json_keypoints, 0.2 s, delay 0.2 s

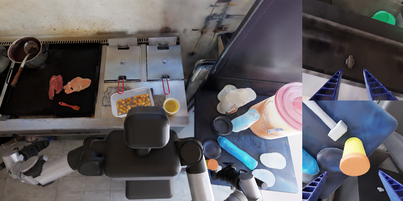R -99 -474 138, 23 11 -97, -42 91 1, 102. L 121 688 128, 53 -7 -85, -21 95 -21, 45. Camera -39 -37 1279, 35 -1 -94, -3 -100 0
{"right": {"points": [-126.9, -488.2, 253.4, -73.1, -530.1, 137.2, -124.4, -418.9, 137.9]}, "left": {"points": [57.3, 696.8, 229.0, 114.1, 719.4, 120.8, 127.7, 657.5, 134.5]}}

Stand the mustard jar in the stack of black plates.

{"right": {"points": [-119.5, -480.9, 238.1, -65.5, -523.1, 122.0, -117.2, -411.4, 122.6]}, "left": {"points": [57.1, 696.7, 229.0, 114.0, 719.5, 120.8, 127.7, 657.3, 134.5]}}
